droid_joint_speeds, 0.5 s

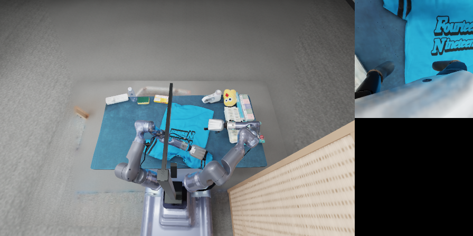R joints 51 -64 -10 -41 -133 95 25, 373 -256 210, 4 17 -99, 22 96 17, 63, tips 13 79 139, 5 135 153, -5 80 82, -21 78 76, -36 78 70. L joints -108 -93 8 -83 97 46 16, 200 -167 136, 5 -13 -99, -37 -92 10, 52, tips -9 84 134, 3 131 153, 12 75 84, 26 81 77, 40 82 66. Camera -178 -50 1375, 49 3 -87, 3 -100 -2

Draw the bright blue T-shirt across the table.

[0.00, 0.00, 0.00, 0.00, 0.00, 0.00, 0.00, 0.40, 0.000, 0.000, 0.000, 0.000, 0.000, 0.000, 0.000, 0.000, 0.000, 0.000, 0.000, 0.000, 0.000, 0.000, 0.000, -0.22, -0.11, -0.22, -0.02, -0.49, -0.39, 0.28, 0.40, 0.000, 0.000, 0.000, 0.000, 0.000, 0.000, 0.000, 0.000, 0.000, 0.000, 0.000, 0.000, 0.000, 0.000, 0.000]
